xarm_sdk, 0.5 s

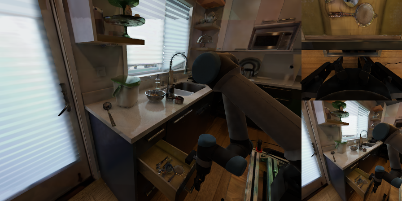R 327 63 -233, -6 0 -100, 0 -100 0, 64. Camera 238 585 432, 62 -69 -37, -74 -67 2
arm.set_servo_cartesian([327.2, 63.5, -233.3, -179.8, 3.3, -0.2])
arm.set_gripper_position(637)

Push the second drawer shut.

arm.set_servo_cartesian([349.7, 64.0, -232.4, -180.0, 2.5, -0.2])
arm.set_gripper_position(639)
